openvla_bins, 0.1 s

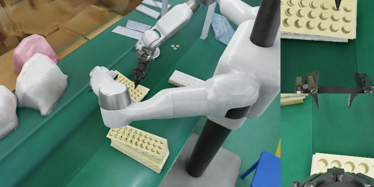R -29 -34 1248, -28 86 43, -79 -46 40, 0. L -113 44 1178, 23 38 90, 79 46 -40, 63. Camera 1031, 0 -65 -76

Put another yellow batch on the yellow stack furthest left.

127 122 135 129 131 128 0 125 121 136 128 130 129 178
